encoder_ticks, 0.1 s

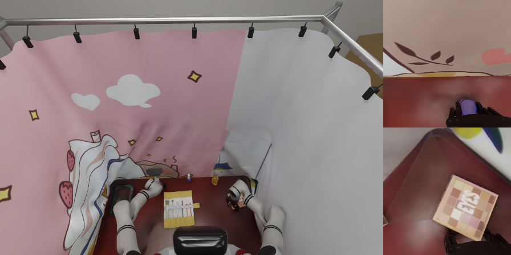R joints 44 99 -125 -63 47 76 89, 361 -245 14, 8 -10 -99, -77 -64 0, 60. L joints -52 -98 133 45 126 47 -214, 498 225 29, 38 0 -92, -1 -100 0, 34. Camera -56 33 1316, 64 -2 -77, -3 -100 0
2547,3170,625,1326,2580,2917,3059,60,1454,932,3556,2555,3485,2583,-391,34

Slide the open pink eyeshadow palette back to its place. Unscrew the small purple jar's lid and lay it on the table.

2563,3157,634,1385,2590,2888,3008,60,1454,932,3557,2556,3485,2583,-392,24
